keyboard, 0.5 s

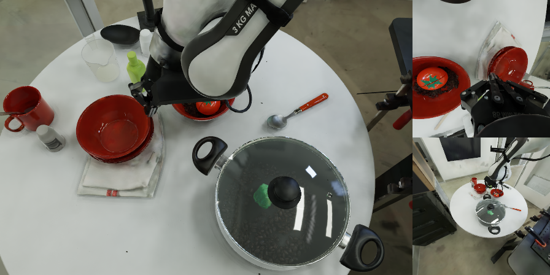R -137 581 368, -39 90 -16, -84 -43 -34, 1. Camera 667, -2 89 46, 100 2 0

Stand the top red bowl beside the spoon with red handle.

> r19 x1
